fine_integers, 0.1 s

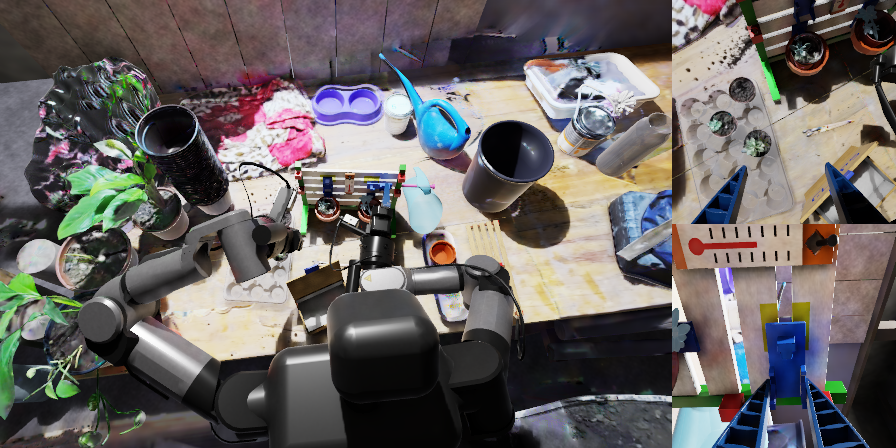R 506 -141 202, 97 -24 0, 0 -1 100, 28. L 374 135 268, 43 -18 -88, -40 -92 -1, 60. Camera 19 30 1137, 39 -2 -92, -9 -100 -2
50649,-14148,20213,13233,10242,10340,2772,37358,13470,26841,29009,-6025,7257,5984

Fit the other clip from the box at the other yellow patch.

50794,-14145,20161,13229,10236,10318,0,37358,13470,26841,28987,-6032,7261,6001
